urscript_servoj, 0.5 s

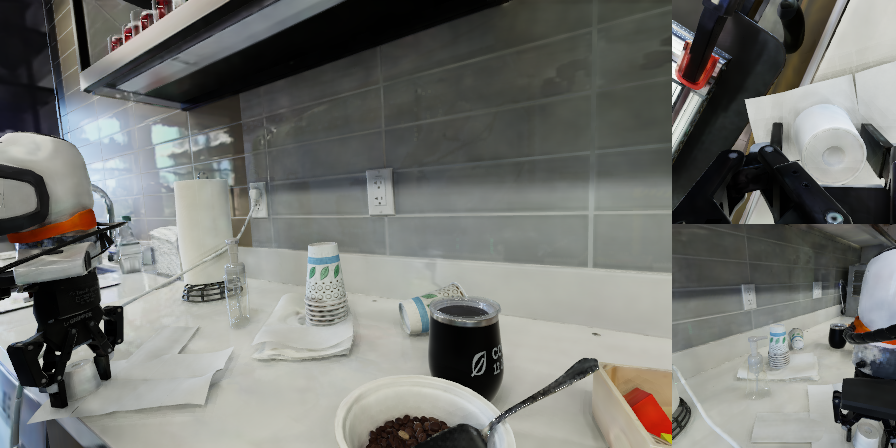R joints 2 -28 68 -168 51 146 80, 177 263 18, 1 0 -100, 85 53 1, 56. Camera 130 -317 268, 70 71 -9, 71 -71 -6
servoj([0.0357, -0.4895, 1.1901, -2.9340, 0.8889, 2.5554, 1.3903])
rq_move(83)

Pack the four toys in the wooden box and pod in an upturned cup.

servoj([0.0748, -0.5475, 1.1439, -2.9328, 0.8843, 2.4904, 1.3842])
